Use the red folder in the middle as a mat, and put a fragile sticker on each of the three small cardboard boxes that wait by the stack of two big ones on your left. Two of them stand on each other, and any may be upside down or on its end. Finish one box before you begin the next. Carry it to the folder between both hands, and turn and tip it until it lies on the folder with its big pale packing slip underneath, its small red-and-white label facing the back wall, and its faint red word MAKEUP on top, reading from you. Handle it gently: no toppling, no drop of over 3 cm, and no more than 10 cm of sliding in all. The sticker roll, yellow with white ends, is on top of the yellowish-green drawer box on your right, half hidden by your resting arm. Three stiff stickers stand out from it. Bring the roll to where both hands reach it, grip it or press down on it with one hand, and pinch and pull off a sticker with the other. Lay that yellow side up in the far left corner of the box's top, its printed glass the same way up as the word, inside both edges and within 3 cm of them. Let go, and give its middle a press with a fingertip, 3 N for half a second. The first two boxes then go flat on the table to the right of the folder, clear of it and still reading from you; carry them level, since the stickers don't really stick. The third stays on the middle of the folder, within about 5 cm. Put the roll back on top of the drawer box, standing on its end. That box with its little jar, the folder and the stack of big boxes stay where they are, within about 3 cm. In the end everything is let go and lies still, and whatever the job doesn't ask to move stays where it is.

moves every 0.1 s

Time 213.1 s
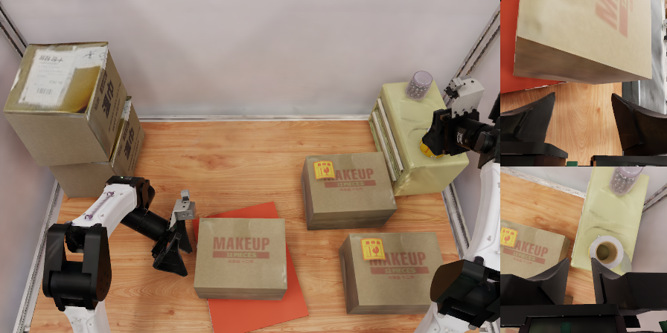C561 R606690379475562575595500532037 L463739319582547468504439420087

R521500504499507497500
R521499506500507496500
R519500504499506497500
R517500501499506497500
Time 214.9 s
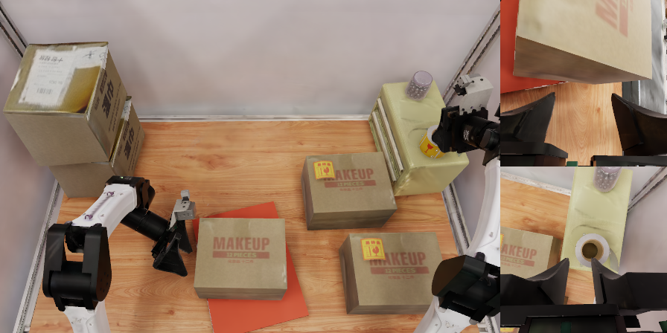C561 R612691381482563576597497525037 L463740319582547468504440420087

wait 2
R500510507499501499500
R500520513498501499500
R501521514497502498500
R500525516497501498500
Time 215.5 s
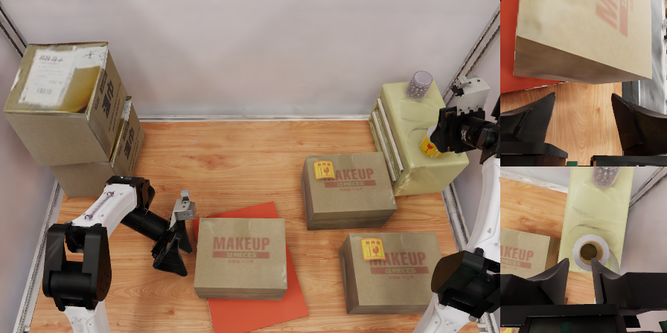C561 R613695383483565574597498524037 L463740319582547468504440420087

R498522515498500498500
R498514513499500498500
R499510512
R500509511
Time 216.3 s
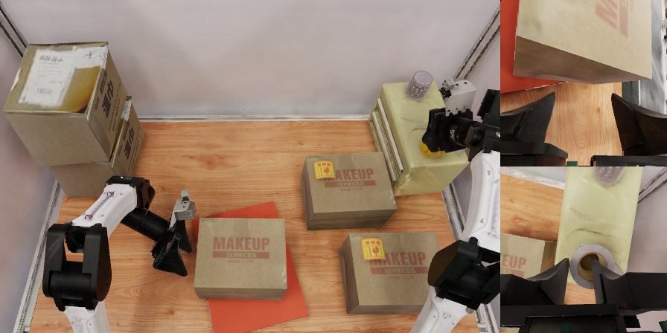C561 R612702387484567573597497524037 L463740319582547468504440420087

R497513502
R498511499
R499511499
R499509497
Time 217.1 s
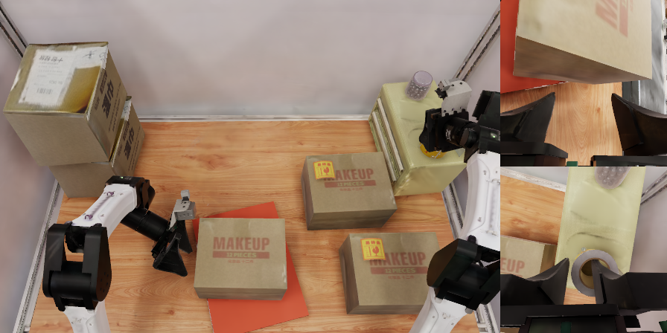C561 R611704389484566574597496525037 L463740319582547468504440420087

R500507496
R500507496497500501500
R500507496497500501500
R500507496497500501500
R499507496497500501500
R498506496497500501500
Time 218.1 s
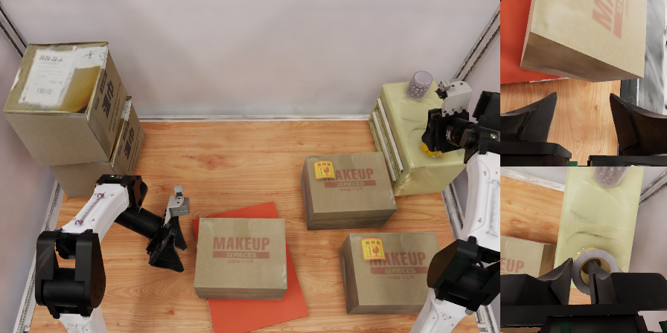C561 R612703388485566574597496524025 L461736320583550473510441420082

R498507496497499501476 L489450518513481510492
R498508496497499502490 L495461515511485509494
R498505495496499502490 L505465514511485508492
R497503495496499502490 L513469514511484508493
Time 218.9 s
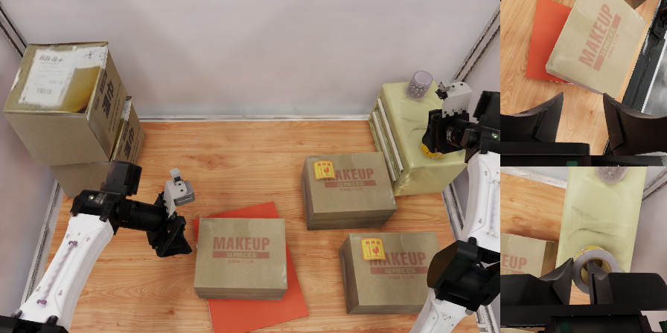C561 R611703386484568572597498524023 L468711324575565510539468414060

R491459476503507503490 L544465522519481499493
R486453477505510501490 L540467525518480496494
R487451486507508500490 L530474526514482496500
R482449492510509498490 L532475524514482494492
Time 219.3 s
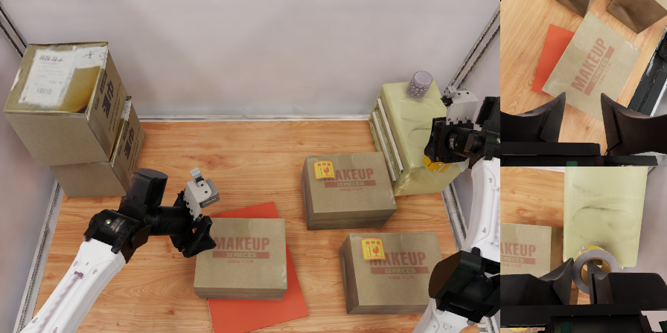C561 R610702377489573567599503513023 L480705326573564526549479416053

R474450495510509498490 L535472523515483493493
R468453493509511498490 L541469521517482492495
R472452497511509497490 L536468520517485491500
R473453496511510498490 L536469521518483490493
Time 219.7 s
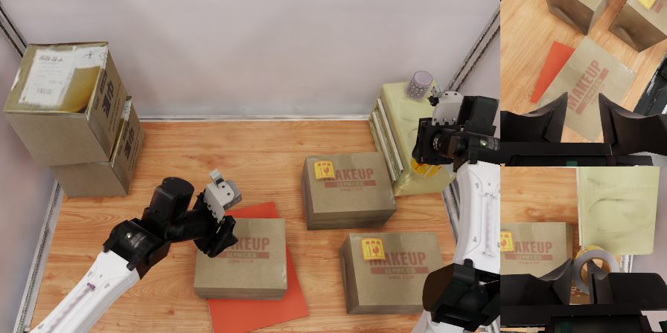C561 R600699373494576565600503505023 L491702326571560538556486419046

R473455494510511498490 L537470522518481489493
R470458492509512498490 L543469521519480488494
R476460495510509499490 L534469519516484488500
R474461494510510499490 L534472521516482487492
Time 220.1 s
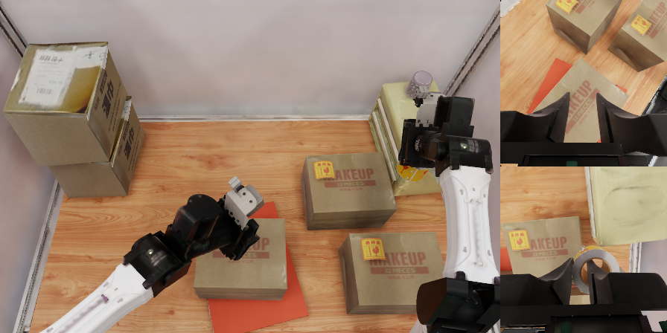C561 R591696370500578563600502498023 L502699325569553550562492422040

R473462492510512499490 L536477521516480487493
R471463490510513499490 L541481519517479488495
R464463488510513499490 L547481513518479488500
R461463487511514500490 L545478515519477486500
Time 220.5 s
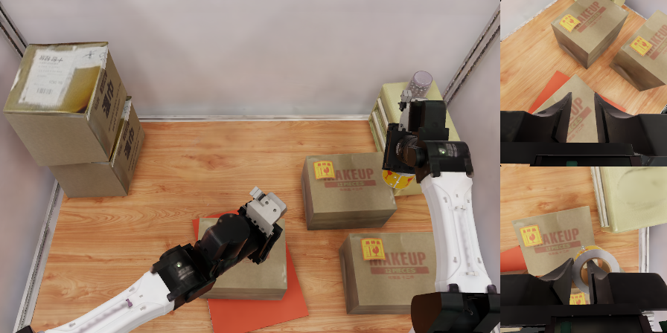C561 R580695364507579560599500487023 L515698326563543564571499430033

R468464489511515500490 L539475516519477486500
R469467487510516500490 L539472514519476484500
R469469486510517500490 L540468512520476484500
R472470487510516500490 L538463510520477483500
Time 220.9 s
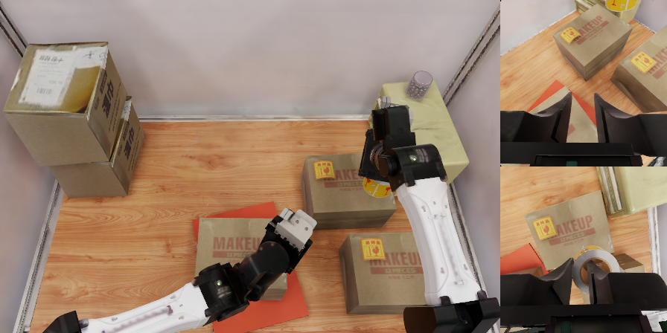C561 R568694358515581557597498477023 L527701325554533577580508441033

R471469486512515501490 L541459507520478481500
R473468486513515501490 L539457505519478481500
R475467487513516501490 L539458504518479482500
R482469491512513501490 L528463504515483484500
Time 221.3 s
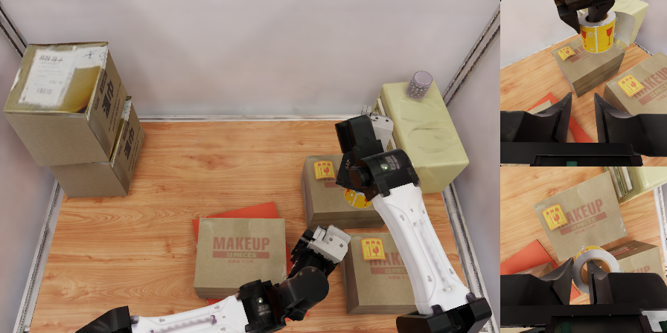C561 R557694352522580555594497467023 L541698323546518587587510452033

R483469495512510501490 L522469504512486486500
R485469501513507501490 L517472504509488487500
R484469503513505501490 L520472503508490487500
R483472505512504502490 L519476502507492488500
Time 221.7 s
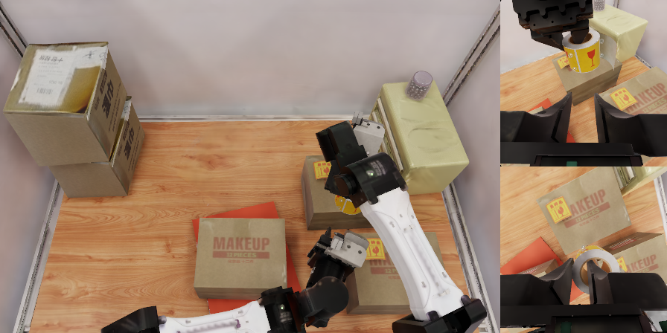C561 R552692348525579556593497463023 L548696323540510591591510460033

R485474506511503502490 L517481499506494489500
R489476508511503502490 L513482500505495490500
R490479509510502501490 L511481501505495490500
R490481509509502501490 L510480501504495490500
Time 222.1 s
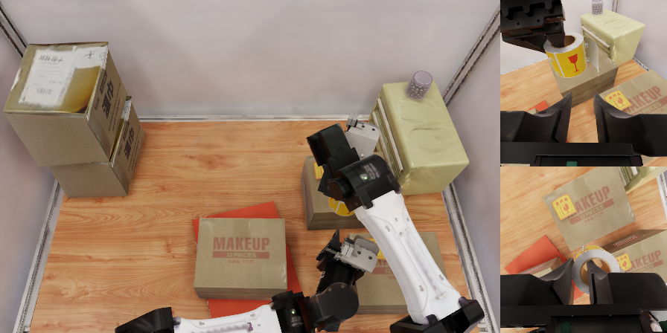C561 R549691347525578557592498462023 L551697322538507592592510461033

R490480510509502501490 L511481500504496490500
R489480510510502501490 L512483499504496490500
R491479510510501501490 L510484500504496491500
R494479510510501501490 L507484501503496491500
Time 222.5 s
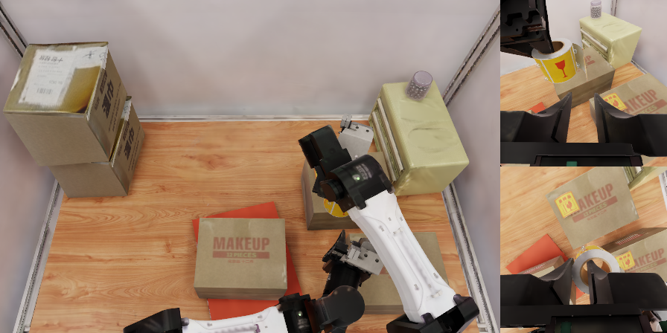C561 R546691346525578557592498461023 L554696322538505593592510462033

R497479510509501501490 L504483501503496491500
R498479511509502501490 L502482502503497491500
R498479511509502501490 L502481502502497491500
R498479512510501501490 L502482501502497491500
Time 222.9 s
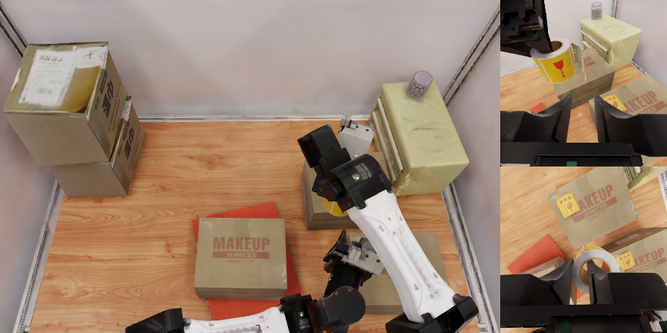C561 R546690347526577558592499461023 L554695322537503593593509463033

R498482510509501501490 L502485501502497492500
R498488507506500501490 L502490500501498494500
R498490506505500502490 L501497500501499497500
R498493505504500502490
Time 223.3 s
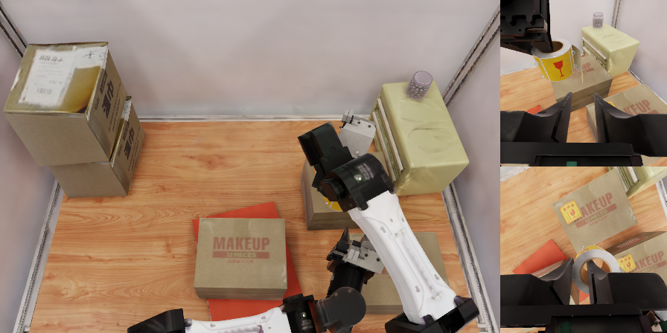C561 R546687349526574561592501460023 L555692322535500594594504466033

R499496503
R499498501
L500502500
L500502500
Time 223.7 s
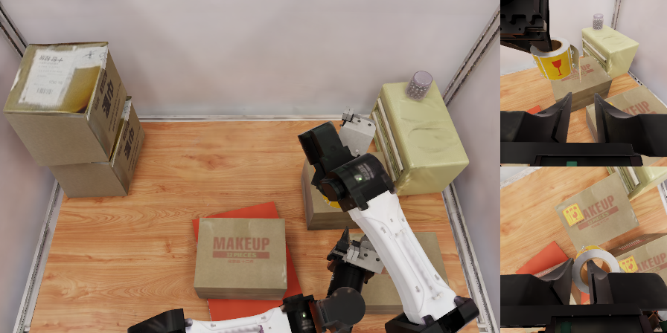C561 R545686350526574563592502460023 L555691322534499594594503466033

L500502500
L500502500
L500502500
L500502500
L500502500
L500502500
L500502500
L500502500
L500502500
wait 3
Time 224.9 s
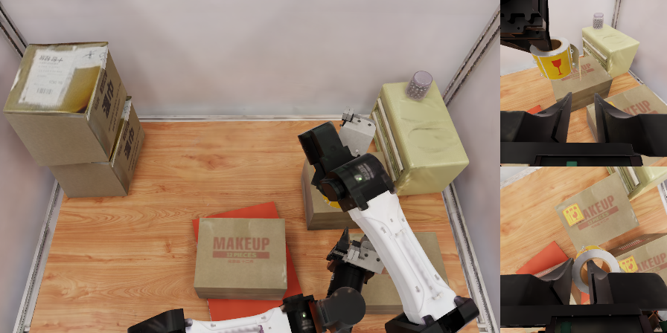C561 R545686350526574563592502460023 L555692322534499594594504466033

hold
L503500512502498500500
L505499522503497500500
L507498528504496499500
L505494527504496497500
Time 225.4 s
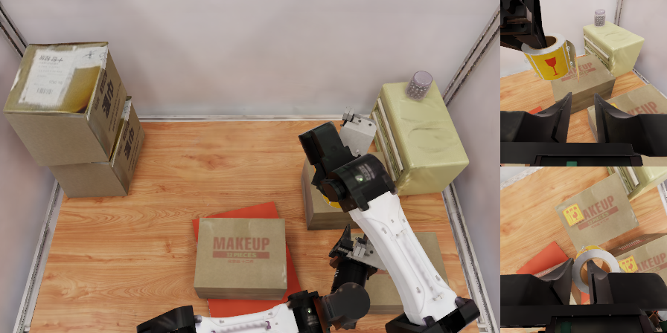C561 R545686349526573563592502460023 L557695326532500595594508468033

L504489524503498496500
L506485518502500495500
L507485515502501495500
L506488511501501496500
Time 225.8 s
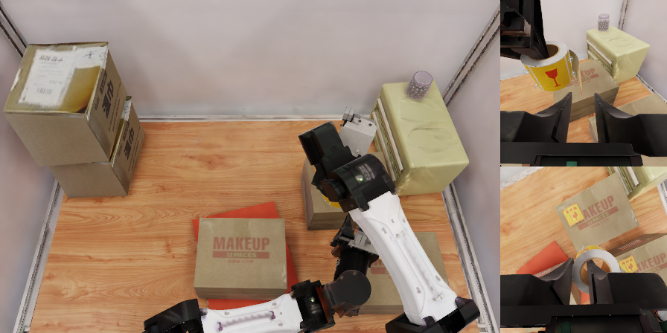C561 R545686349525573563592502460022 L558694331530498595595507470033

L504493511
L504494511
L504493512501500497500
L503492514501500497500
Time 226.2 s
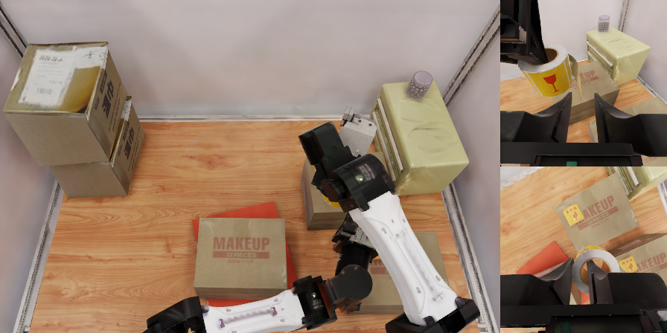C561 R545686349525573563592502460022 L558693333530497595595507470033

L503492513501500497500
L502492510501500497500
L502492507
L502492505
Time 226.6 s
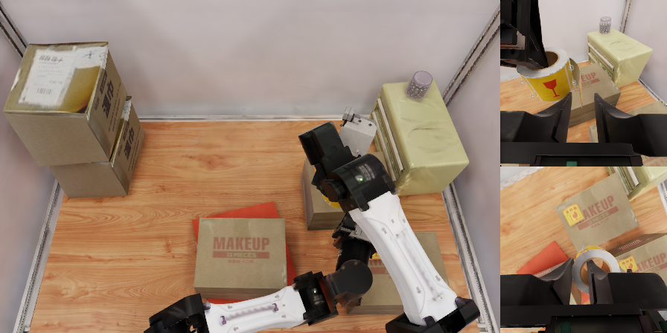C561 R545686349525573563592502460022 L559693335529497596595506471033

L502492504
L502493504
L502493504
L501494504
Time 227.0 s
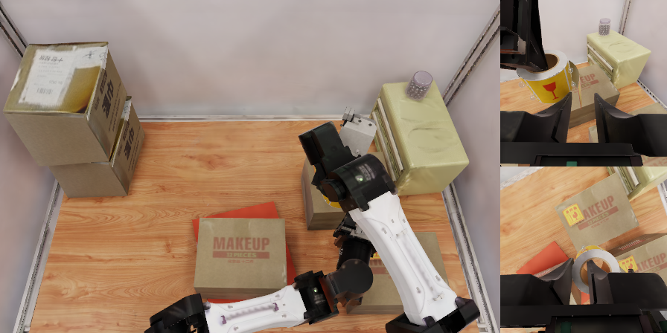C561 R545686349525573563592502460022 L559692336530496595595505470033

L500496503
L500499502
hold
hold
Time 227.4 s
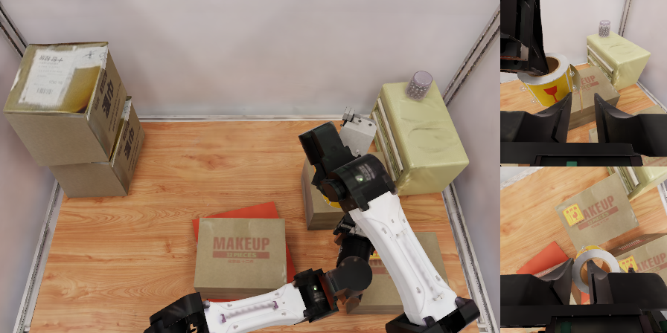C561 R545686349525573563592502460022 L559692336530496595595505470033

L500499499500501500474
L500500499500500500474
L500500500500500500482
hold
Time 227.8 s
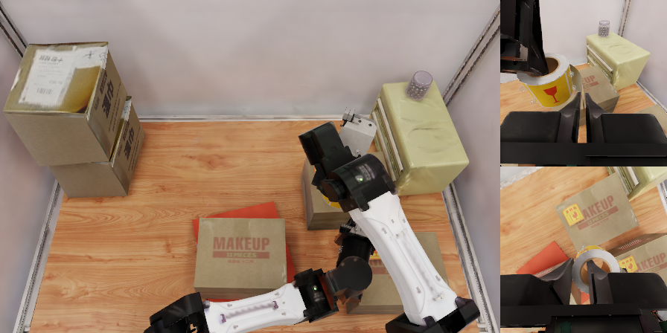C561 R546686349526574563592502460022 L559692336530496595595505470005

hold
hold
L500500500500500500495
L500500500500500500495
L500500499
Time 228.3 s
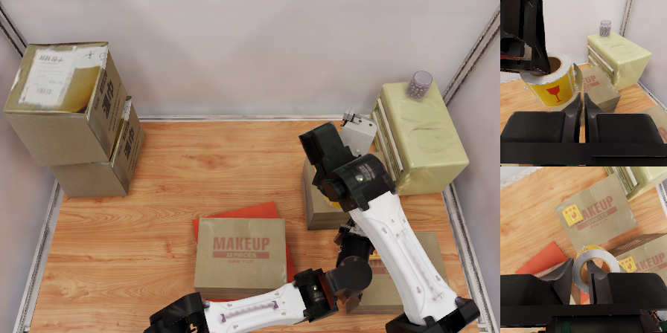C561 R546686349526573563592502460022 L559692336529496596596505471002

L501499498
L500499494500500499500
L500499490
L498499484
L494499480
L494499481500499498499
L493498478
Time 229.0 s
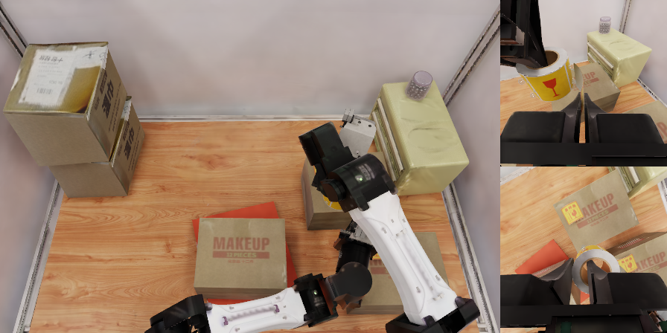C561 R545687349525575562592502460022 L559695334530497595595506470002

R500498502 L490491479
R501498502 L487488482501499497499
R501498502 L485483485501498497499
R501498502 L484478487501498496499
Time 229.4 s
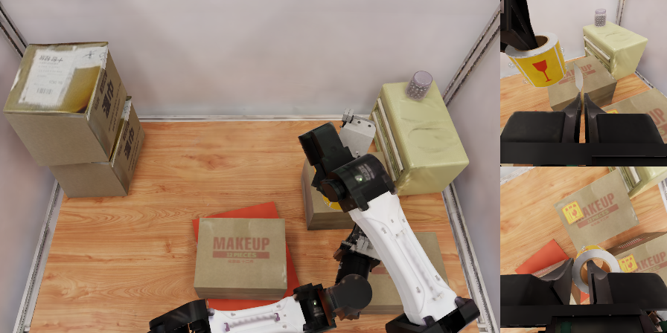C561 R545687349525575562592502460022 L559698329532498595594508468002

R501498502 L484477487501498495499
R501498502 L484480486501498496499
R501499501 L485482488501497496499
R501499501 L487483490501497496499
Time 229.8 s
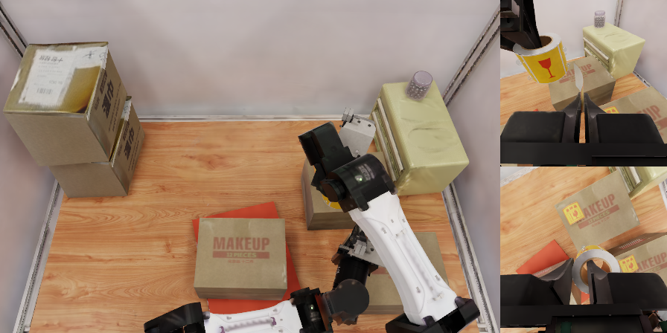C561 R545686349525574562592503460022 L558697327533497594594507467002

L488483493501497497499
L488483495501497497499
L488483495501497497499
L488483495501497497499
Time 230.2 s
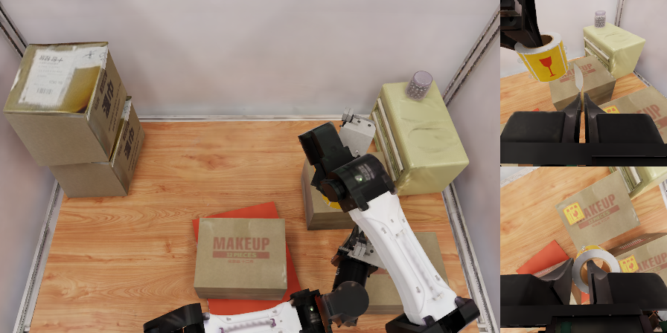C561 R545686349525574562592503460022 L557696326532497595595507468002

L489483496501497497499
L493487497500498497499
L497495499
L500503500
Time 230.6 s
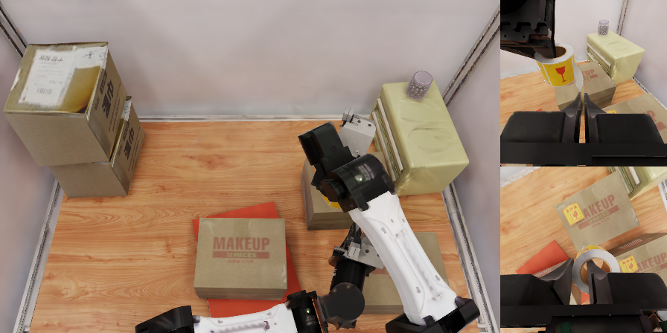C561 R545686349525574563592502460022 L555690325530495595596503471002

L502508500
L502508500
L503508500
L503507500
L502507500
L502507500
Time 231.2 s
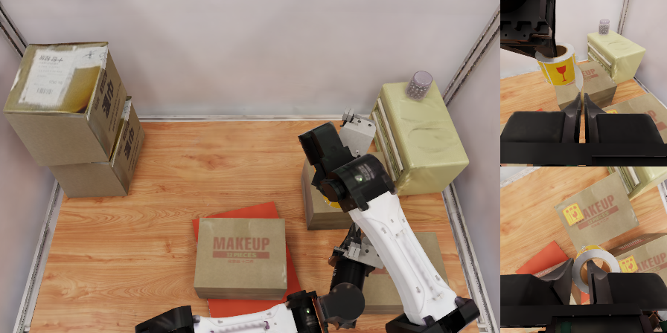C561 R545686349525574563592502460022 L555691325529495595596504471002

L502506500
L502505500
L502505500
L501504500
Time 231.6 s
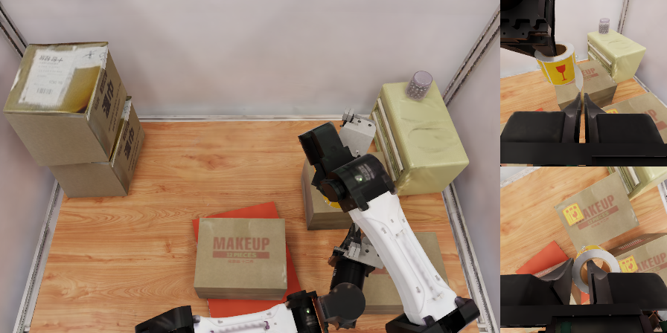C561 R545686349525574563592502460022 L555691325529496595596504471002

L501504500
L501504500
L501504500
L501504501
L501503500
L501503500
hold
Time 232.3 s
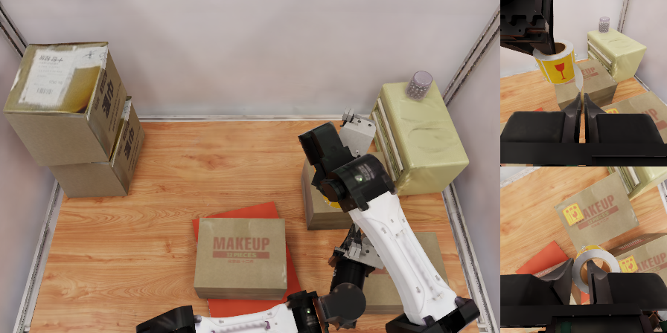C561 R545686349525574563592502460022 L555692325529496595596504471002

hold
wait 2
R510500506498497499490 L493509502494505498499
R519501513496495499490 L487519503487510495499
R528501519496495499490 L475520506481514494499
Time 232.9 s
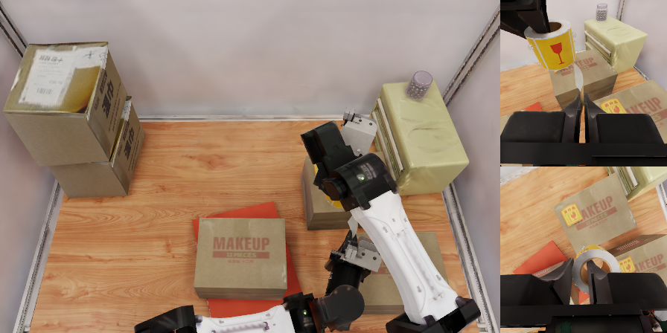C561 R548686350526574562592500461022 L554702324534504594594505466002

R532500524496495499490 L466501509477515489499
R530500528497493500490 L460481511476514484499
R525502530497491500490 L461475507475513482499
R524508531496490500490 L464484501473514484499
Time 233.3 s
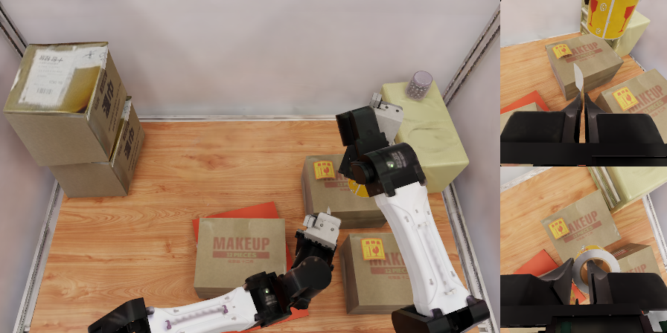C561 R561684356527574561592499461022 L541702329545520587589487457002

R524511532496490499490 L467495496472515488499
R524510532497490499490 L466501494471515490499
R525508532498490500490 L465501492471514490499
R526507533499490500490 L465496490471514489499
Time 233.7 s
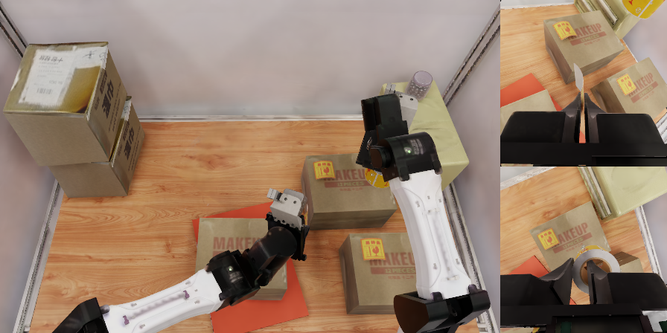C561 R569685361527575560593495464022 L531705330554537576584470455002

R527506534500490500490 L465492488472514488499
R527507534501490500490 L466490487473514488499
R526508534501489500490 L466491486474514489499
R526508534502489501490 L466491485474514489499
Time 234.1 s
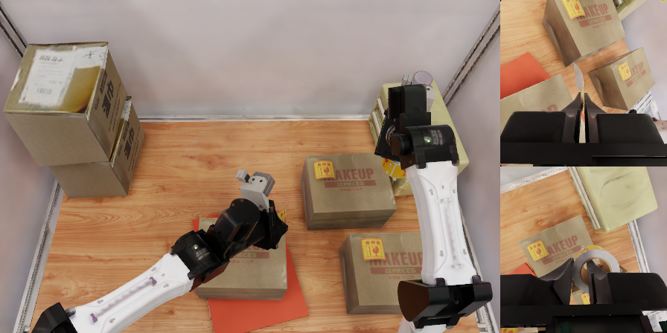C561 R581686368526575561594494467022 L518706331564551557576449460002

R527506535502489501490 L466492484475514489499
R528506535503489501490 L465493483475513489499
R528507535504489501490 L465492482476513489499
R528509533503488501490 L465492482476514489499
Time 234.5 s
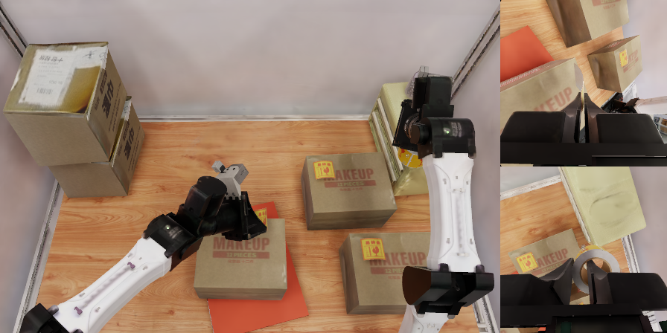C561 R590687374524574563595493471022 L508708330571558541570436469002

R528509534504488501490 L464491483477514488499
R528508536505488501490 L464492483477514488499
R528511534505489501490 L465494485478514487499
R527512532505489501490 L469496486480515487499
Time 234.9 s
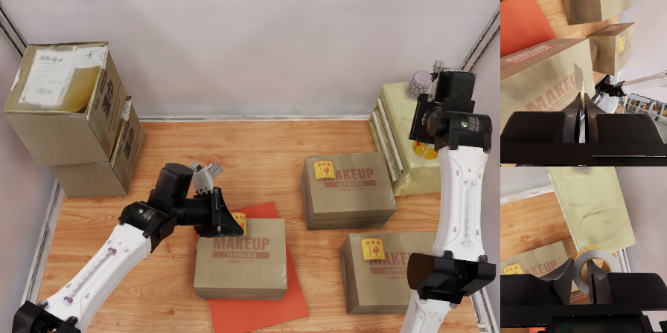C561 R601689381522573565597493475022 L494710328579559519561422486002

R524511531506489501490 L473496488482514488499
R519509528506490502490 L480491490487513488499
R515507525506491502490 L485488493492510489499
R512506523506492502490 L489487497495508490499
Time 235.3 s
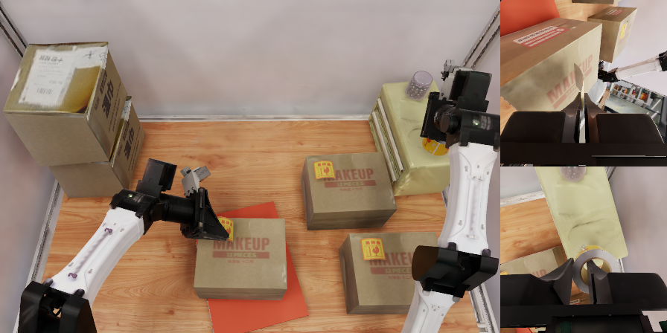C561 R608692385520572567597494478022 L487714327583555504555417497002

R509506521505493501490 L491487500497506491499
R508506519505494501490 L492487503499504492499
R508506519504494501490 L493488503500503493499
R508506518504495502490 L493488504500503493499
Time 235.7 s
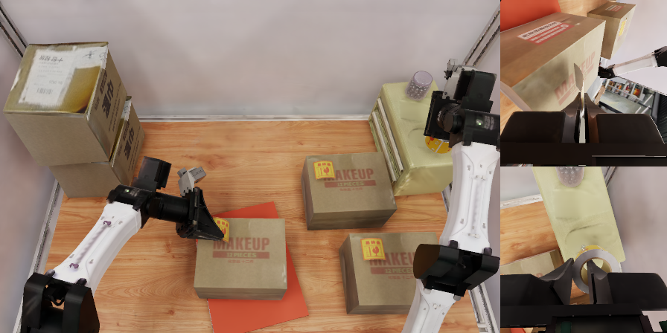C561 R611692387519570569598494479022 L484715327585553501553415501002

R510508518504495502490 L493488505500503493499
R509511514502495503490 L494489505500503494499
R506510512502495502490 L495487504501502494499
R503509512502495502490 L498485502502503494499
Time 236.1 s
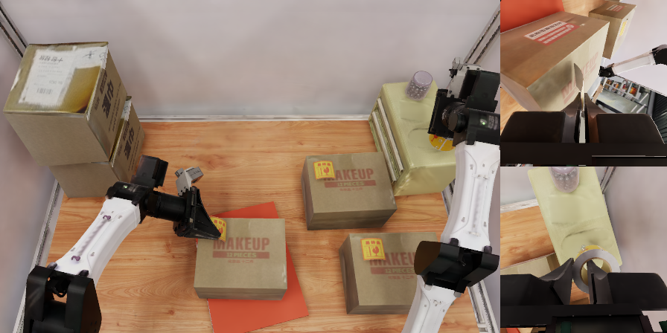C561 R613692388519569569598494479022 L482716328585552499552415503002

R500508511501495502490 L499483502503503494499
R499508511502495502490 L500484502503502494499
R499507511502495502490 L500484502503502495499
R499509510501495502490 L500485502503502495499
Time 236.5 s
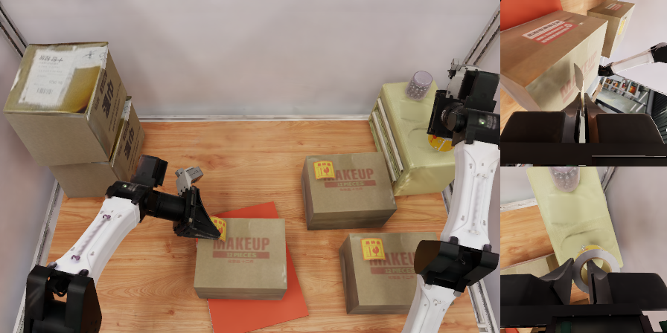C561 R613694389518570569598494480022 L482715328586551498551414503002

R499502509502495502490 L499486502503502495499
R501500508502497501490 L500490501503501497499
R501501506 L500495499
R500503500 L500498499
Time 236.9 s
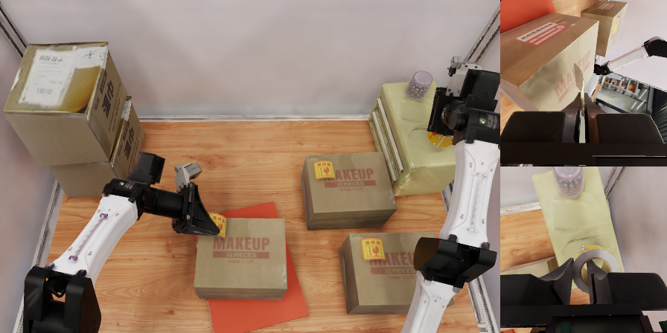C561 R614694392515568571598496483022 L482712329588548499548412500002

R499502497
R499500497
R499500497
R499500497
